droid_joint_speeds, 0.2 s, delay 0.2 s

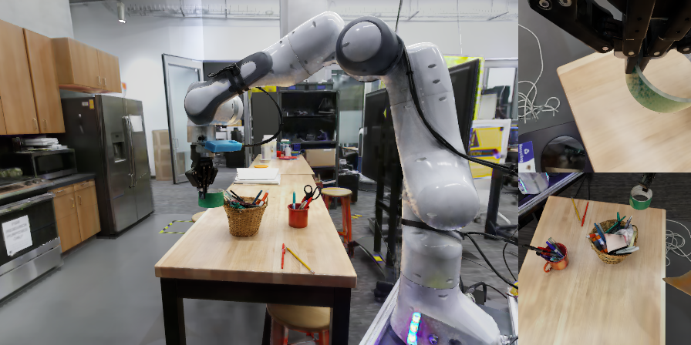R joints 16 11 -5 -104 5 116 -1, 598 136 198, -3 5 -100, 17 -98 -5, 6. Camera -57 654 419, 62 -76 -18, -77 -63 -1

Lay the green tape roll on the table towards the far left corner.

[0.05, 0.26, 0.04, -0.14, -0.01, 0.42, 0.08, 1.00]
